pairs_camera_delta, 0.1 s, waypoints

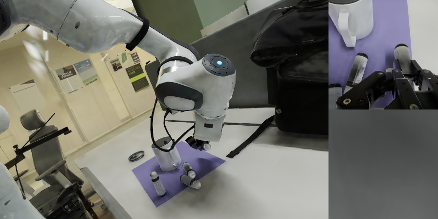R 129 119 701, 5 62 78, 83 -46 31, 22. Camera 364, -38 -90 -20

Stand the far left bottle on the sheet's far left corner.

position x=-16 y=-16 z=+20 rotation rx=-10.2 ry=+3.6 rz=-2.4 grip=-21
